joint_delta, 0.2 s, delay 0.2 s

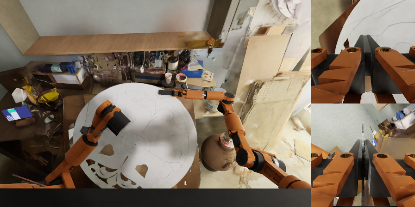R joints 141 -91 -73 -33 78 97 -58, 564 -33 309, 3 100 5, 77 1 -64, 2. L joints -105 -100 143 -110 24 143 -115, 381 301 157, 8 45 -89, 99 -17 1, 0. Torso joints 27. Base. Camera 57 -1 800, 66 -1 -75, 0 -100 1

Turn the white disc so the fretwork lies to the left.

R500500500500500500500498 L506485510517506494489500 B500500500
